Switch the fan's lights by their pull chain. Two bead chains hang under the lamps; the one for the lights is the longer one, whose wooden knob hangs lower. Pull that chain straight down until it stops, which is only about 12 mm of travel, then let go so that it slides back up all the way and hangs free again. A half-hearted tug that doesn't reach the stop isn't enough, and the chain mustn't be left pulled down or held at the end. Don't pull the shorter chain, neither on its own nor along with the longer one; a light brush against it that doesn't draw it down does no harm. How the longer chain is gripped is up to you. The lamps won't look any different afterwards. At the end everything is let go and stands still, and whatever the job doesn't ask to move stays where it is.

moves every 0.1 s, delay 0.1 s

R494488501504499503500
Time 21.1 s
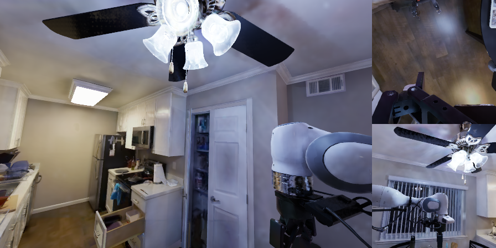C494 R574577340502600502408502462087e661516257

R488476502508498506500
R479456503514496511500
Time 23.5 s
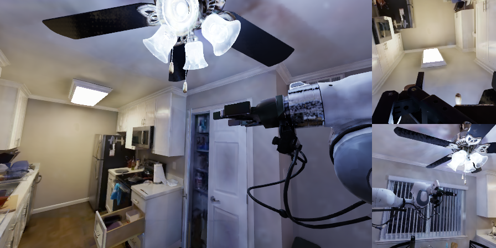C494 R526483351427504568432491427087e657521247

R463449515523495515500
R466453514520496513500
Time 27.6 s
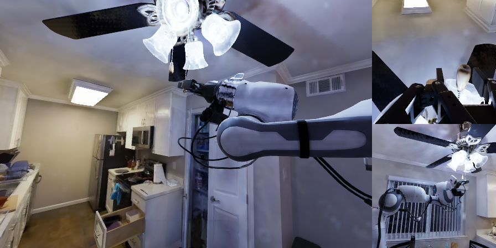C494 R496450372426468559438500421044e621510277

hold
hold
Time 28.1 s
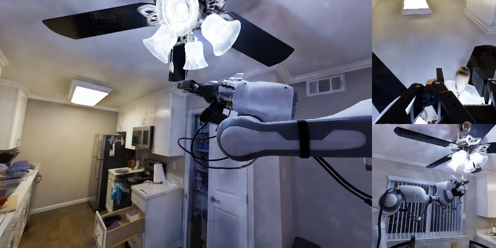C494 R496450372425469559438500422044e621510277

R500500499500500500460
R500500499500500500460
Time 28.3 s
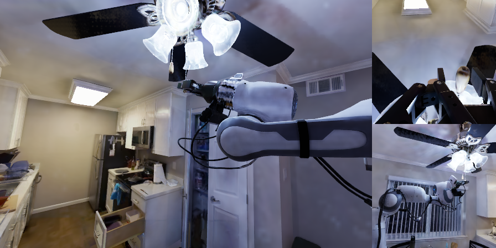C494 R496450372425469559438500422036e621510277

R500500499500500500469
R500500500500500500479
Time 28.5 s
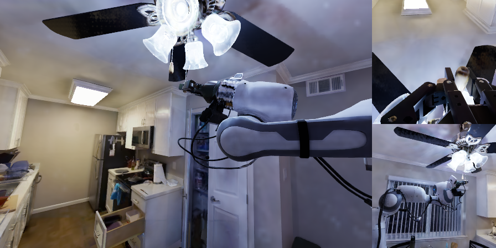C494 R496450372425469559438500422016e621510277

R500500500500500500484
R500500500500500500484
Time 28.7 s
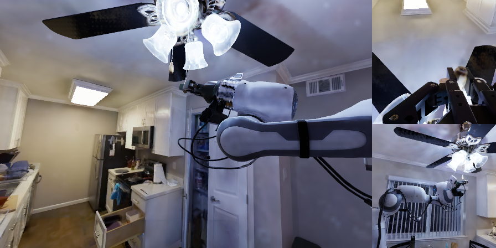C494 R496450372425469559438500421016e621510277

R500500500500500500484
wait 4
R500503500
R500506500
R500509500
R500512500
R500515500
R500517500
R500517500
R500517500
R500517500
R500517500
R500515500
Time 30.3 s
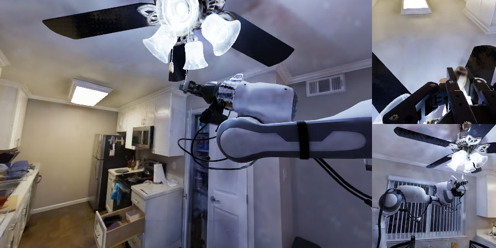C494 R496451372425468558438501421016e621510277

R500511500
R500506499
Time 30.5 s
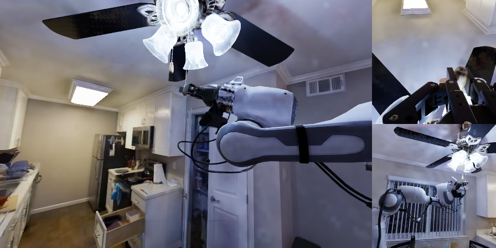C494 R496453372425468558438501421016e621510277

R500505500
R500505500
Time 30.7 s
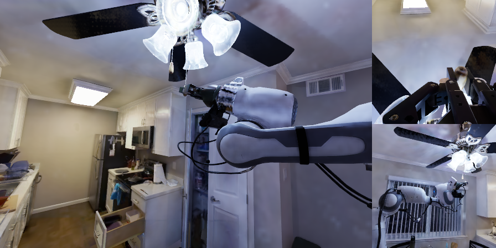C494 R496453372425468558438501421016e621510277

R500505500
R500505500
R500505500
R500505500
R500505500
R500505501
R500505501
R500505501
R500505501498501499520
R500505501498501499520
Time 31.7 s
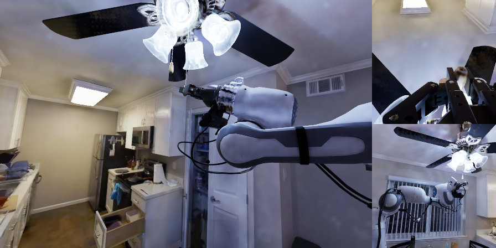C494 R496453372425468558438501421016e621510277

R500505501498501499520
R501499499499500500512
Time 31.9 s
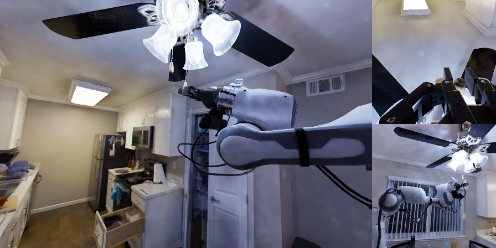C494 R495457373425470559438501422033e621510276

R502490497
R503487497
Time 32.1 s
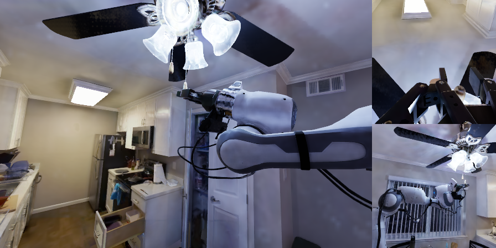C494 R495458373425470559438501422036e621510276

R503487499
R503489500
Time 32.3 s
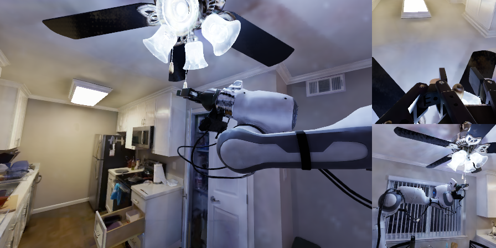C494 R495457372425470559438501421036e621510276

R502493501
R500497501
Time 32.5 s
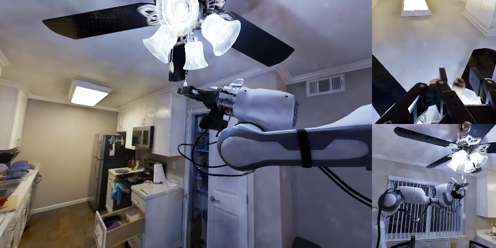C494 R496455372425469559438501422036e621510276

hold
hold
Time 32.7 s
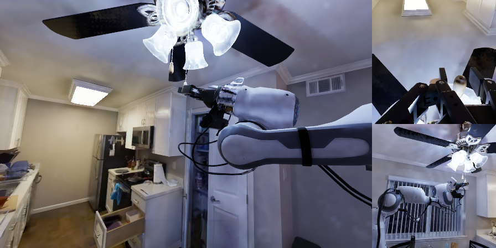C494 R496454372425469559438500422036e621510276

R508502493499500500540
R518503486500500500540
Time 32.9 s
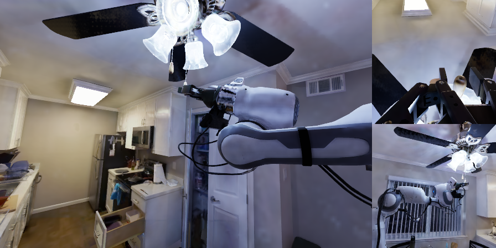C494 R496454372425469559438500422038e621510275

R526505480500500500540
R528509478500501499539
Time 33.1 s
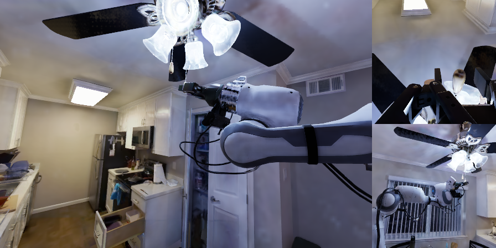C494 R498453370425469559439499421053e623510274

R527512479501501499530
R524513482501501499521
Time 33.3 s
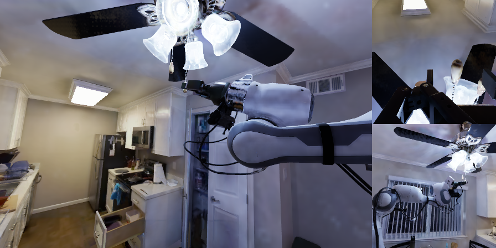C494 R503453366425469558439499421076e628510271

R520512486501501499512
R517511489
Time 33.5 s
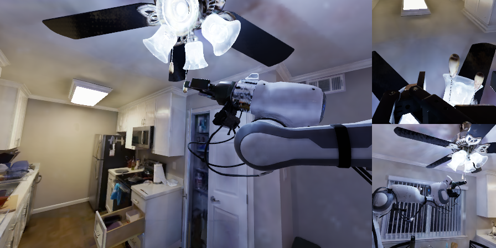C494 R505453365425469558439499421086e630510269

R515510490
R514510491
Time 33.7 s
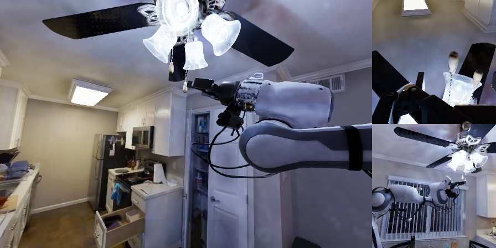C494 R507454363425469559439499421087e631510267

R513509491
R512509490
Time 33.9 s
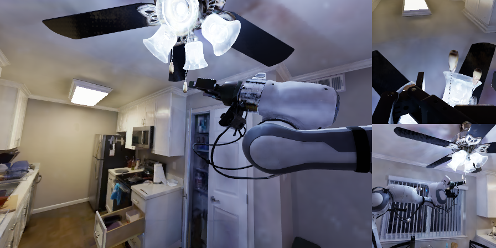C494 R508454363425469559439499421087e633510266

R512508490
R510508491
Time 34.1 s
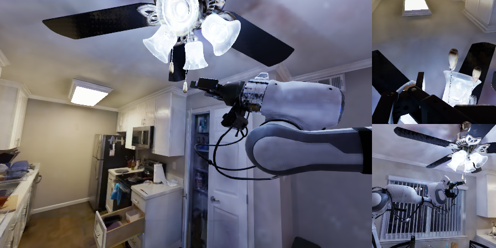C494 R509455361425469559438498421087e634511265

R508507493
R506507495
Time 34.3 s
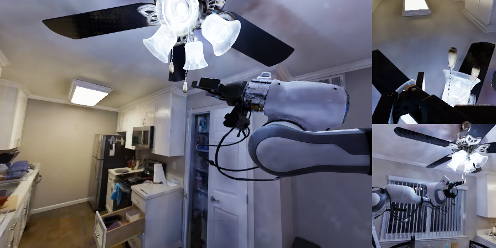C494 R510455361425469559438498421087e635511264

R505507496
R504507497
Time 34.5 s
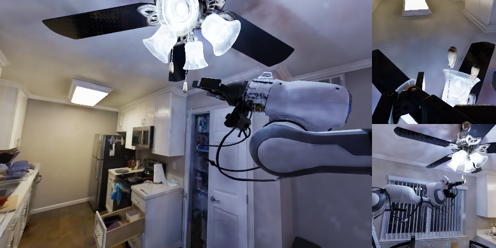C494 R511455361425469559438499421087e635511264

R503506497
R503505497
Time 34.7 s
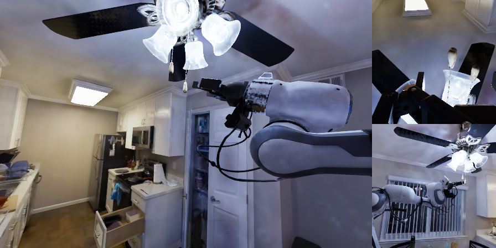C494 R511456361425470559438499421087e635511263

R503502497
R502501498
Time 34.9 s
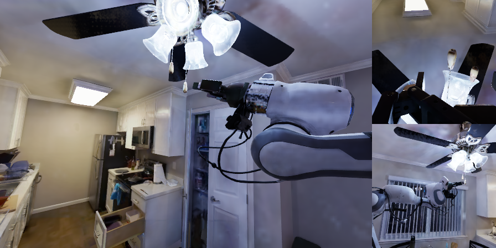C494 R511457360425470559438500421087e635511263

hold
hold
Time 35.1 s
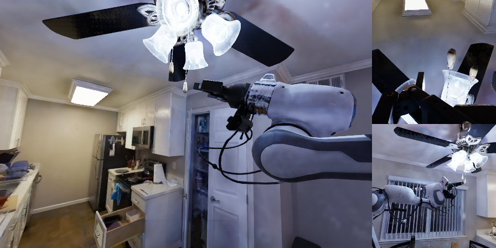C494 R512457360425469559438500421087e636512262

hold
hold
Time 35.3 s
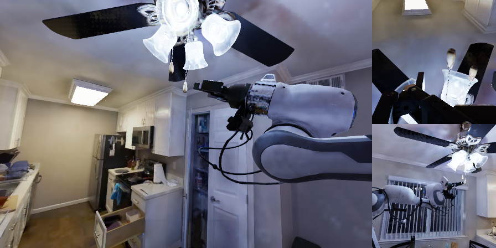C494 R512457360425469559438500421087e636512262

hold
hold
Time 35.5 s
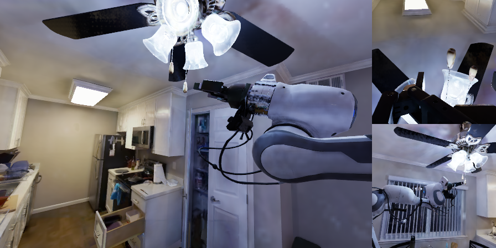C494 R512457360425469559438500421087e636512262

hold
hold
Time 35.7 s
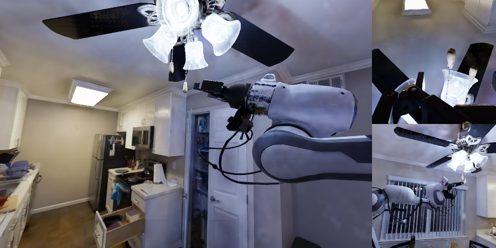C494 R512457360425469559438500421087e636512262

hold
hold
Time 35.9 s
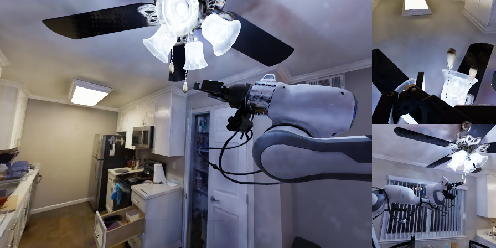C494 R512457360425469559438500421087e636512262

hold
hold
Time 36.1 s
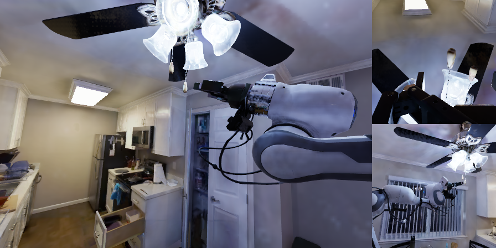C494 R512457360425469559438500421087e636512262

hold
hold
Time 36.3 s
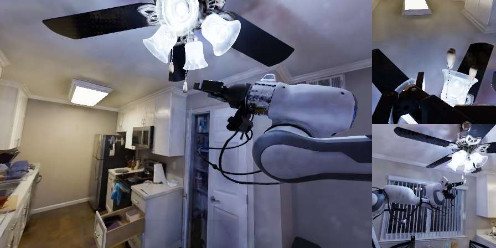C494 R512457360425469559438500421087e636512262

done
